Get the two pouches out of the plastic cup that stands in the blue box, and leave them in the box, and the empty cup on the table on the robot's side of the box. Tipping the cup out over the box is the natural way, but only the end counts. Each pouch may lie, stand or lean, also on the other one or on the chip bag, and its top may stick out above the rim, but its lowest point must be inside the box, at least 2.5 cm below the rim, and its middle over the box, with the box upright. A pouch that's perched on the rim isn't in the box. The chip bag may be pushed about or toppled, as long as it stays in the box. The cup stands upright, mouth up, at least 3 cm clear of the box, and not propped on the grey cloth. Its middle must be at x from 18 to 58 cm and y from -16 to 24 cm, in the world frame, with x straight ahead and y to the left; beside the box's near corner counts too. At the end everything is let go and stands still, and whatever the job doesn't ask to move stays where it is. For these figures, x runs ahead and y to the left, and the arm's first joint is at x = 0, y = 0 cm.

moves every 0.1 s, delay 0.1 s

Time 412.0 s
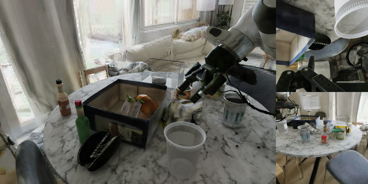C526 R530570371431570484515493401088e665478325

R505503489498499496500
R505503490498500496500
R505503493499500496500
R505503496
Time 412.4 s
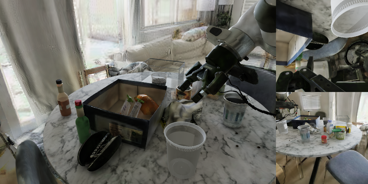C526 R530570369432571482516491402088e666479324

R505503499
R504502500
R502502501
hold
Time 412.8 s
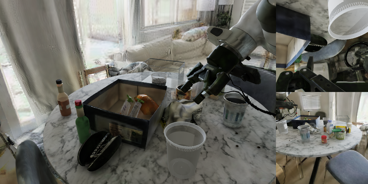C526 R532570369433572482516490402088e666479323

hold
hold
hold
hold
